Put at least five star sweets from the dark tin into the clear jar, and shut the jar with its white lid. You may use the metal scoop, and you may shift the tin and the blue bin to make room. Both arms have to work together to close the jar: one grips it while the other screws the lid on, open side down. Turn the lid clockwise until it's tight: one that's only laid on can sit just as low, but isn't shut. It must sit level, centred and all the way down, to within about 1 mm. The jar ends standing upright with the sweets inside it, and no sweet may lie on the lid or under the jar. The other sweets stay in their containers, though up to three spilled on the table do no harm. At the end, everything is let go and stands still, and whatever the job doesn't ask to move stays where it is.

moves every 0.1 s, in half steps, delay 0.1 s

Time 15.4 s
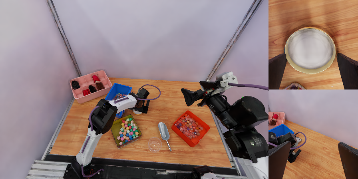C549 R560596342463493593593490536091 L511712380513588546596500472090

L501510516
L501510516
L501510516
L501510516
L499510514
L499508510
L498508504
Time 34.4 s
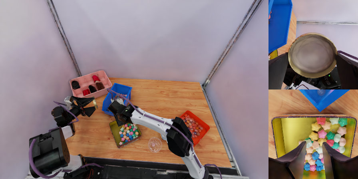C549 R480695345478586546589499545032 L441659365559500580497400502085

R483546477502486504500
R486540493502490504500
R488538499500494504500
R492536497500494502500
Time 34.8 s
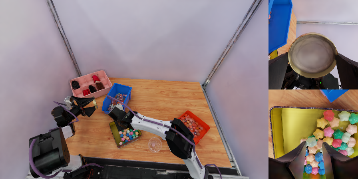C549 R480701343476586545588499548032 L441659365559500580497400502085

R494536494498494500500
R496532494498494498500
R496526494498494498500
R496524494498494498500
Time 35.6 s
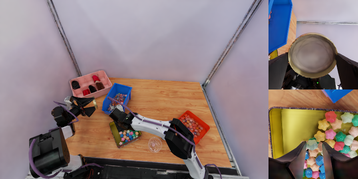C549 R479703343475585546587500549032 L441659365559500580497400502085

R500522494
R500522496
R502520496
R502516496
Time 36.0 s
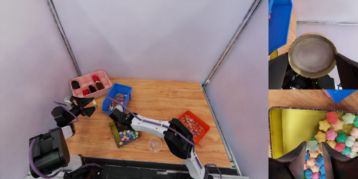C549 R479704342475586545587500549032 L441659365559500580497400502085

R500506496
hold
R498496500
hold
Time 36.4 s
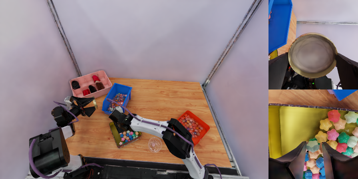C549 R479706342476586544587499550032 L441659365559500580497400502085

R500496502
R500496502
R500496502
R500496502
R500496502
R500496502
hold
R500496502500500500468
R500498502500500500468
R500496502500500500480
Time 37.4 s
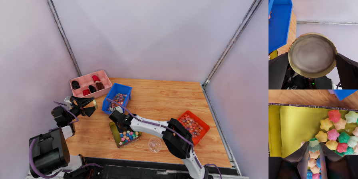C549 R479706342475586544587499550021 L441659365559500580497400502085

R500496502500500500481
R500498502500500500481
R510484495498500496490
R519470491494500492490
R519422489496498494490
R517376491498496498490
R545372477502492506490
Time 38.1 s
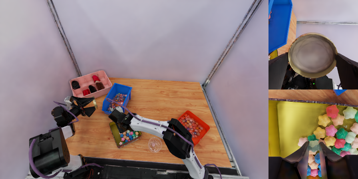C549 R481703340479588542586497550021 L441659365559500580497400502085

R576384463505486512490
R619424440500484506490
R636464431496482502490
R640490435494484498490
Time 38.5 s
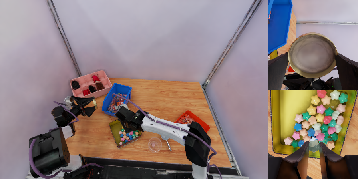C549 R495688332474587541583499555021 L441659365559500580497400502085

R642502433494482496490
R632496436496482500490
R625488442500482504490
R598514458504486508490
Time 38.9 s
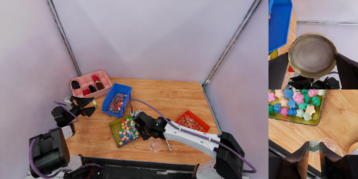C549 R518688321474589536580499560021 L441659365559500580497400502085

R578546469505488510490
R545576483502492506490
R520586495500496502490
R502568502500498502490
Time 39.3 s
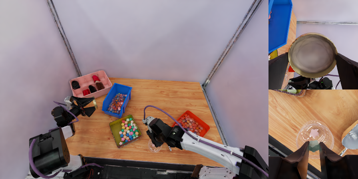C549 R530697315472589536578499562021 L441659365559500580497400502085

R500556500498498500490
R502536500
R500520500
R498510502
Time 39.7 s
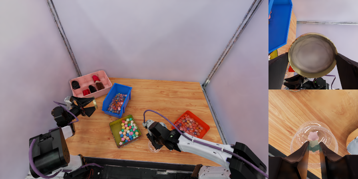C549 R530703315473590535578499563021 L441659365559500580497400502085

R500510500
R502510498
R504510498
R504510498
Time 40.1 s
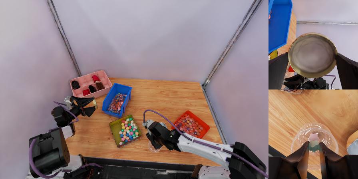C549 R530703315472589535578500563021 L441659365559500580497400502085

R504508498
R502504500
R502502500
hold
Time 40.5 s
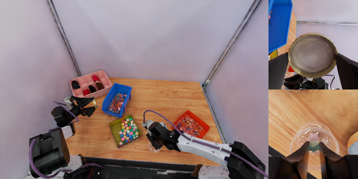C549 R530704315472590534577500563021 L441659365559500580497400502085

hold
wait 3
R500500500500500500514
R500500500500500500513
R500498500500500500512
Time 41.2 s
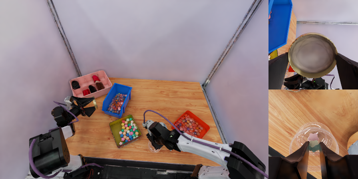C549 R530704315472590534577500563032 L441659365559500580497400502085

hold
hold
hold
hold
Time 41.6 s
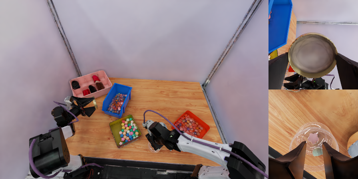C549 R530704315472590534577500563032 L441659365559500580497400502085

R509470491496500496500
R521442481493502490500
R478408503498498496500
R428378533506496506500
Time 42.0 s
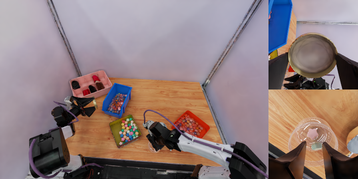C549 R532700314475591532578499563032 L441659365559500580497400502085

R373406556509492509500
R345452558508488507500
R343496548502488500500
R345506548502488498500
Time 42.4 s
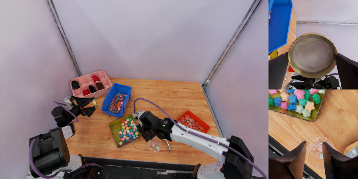C549 R513689323468588534574500568032 L441659365559500580497400502085

R339492556506490504500
R335482558508490505500
R353482551508492505500
R372486542506494506500
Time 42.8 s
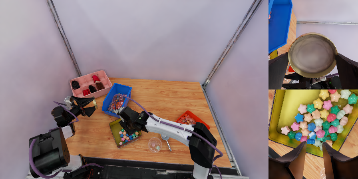C549 R485691334464587533568501573032 L441659365559500580497400502085

R425490521
R464490504
R492488493
R493486490
